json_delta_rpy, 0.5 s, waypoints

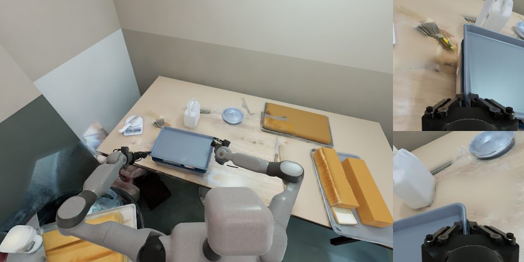R 697 -97 155, 77 8 -64, -25 -88 -41, 12. L 611 376 158, 63 -43 -64, -26 -90 34, 12. Camera -73 71 1213, 64 -3 -77, -2 -100 2

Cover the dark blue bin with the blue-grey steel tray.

{"right": {"position": {"x": -2.0, "y": 0.0, "z": -30.0}, "rotation": {"roll": -0.4, "pitch": 0.2, "yaw": 0.0}, "grip": 0.00}, "left": {"position": {"x": -4.0, "y": 2.1, "z": -28.0}, "rotation": {"roll": 0.2, "pitch": 0.2, "yaw": -0.3}, "grip": 0.00}}
